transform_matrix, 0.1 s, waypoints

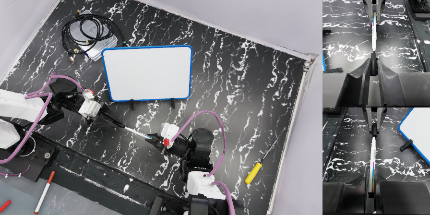R 192 -86 80, -1 99 -16, 100 1 0, 9. L 192 36 83, 1 -99 -16, -100 -1 2, 13. Camera 84 -164 822, 28 11 -95, 39 -92 1
right matrix: 0.002 1.000 -0.005 0.192 0.163 0.005 0.987 -0.086 0.987 -0.003 -0.163 0.080; gripper: 0.009
left matrix: 0.021 -1.000 0.007 0.192 -0.162 -0.010 -0.987 0.036 0.987 0.020 -0.162 0.083; gripper: 0.013

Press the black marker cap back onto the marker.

right matrix: 0.007 1.000 -0.006 0.191 0.163 0.004 0.987 -0.086 0.987 -0.008 -0.163 0.079; gripper: 0.000
left matrix: 0.021 -1.000 0.006 0.190 -0.159 -0.009 -0.987 0.033 0.987 0.020 -0.159 0.085; gripper: 0.000
